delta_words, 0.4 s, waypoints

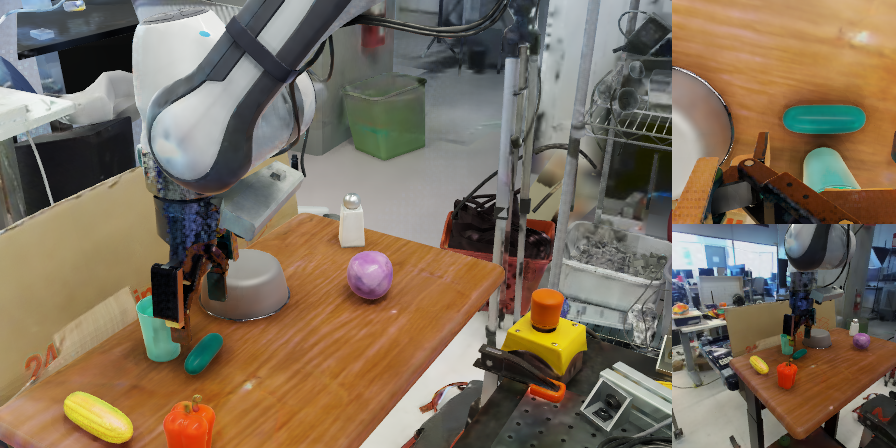R -153 507 785, 0 100 1, -30 1 -95, 88. Camera 559, 0 44 90, 100 0 0

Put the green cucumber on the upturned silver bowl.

R down 44 near 1 tipaway 0 close 1
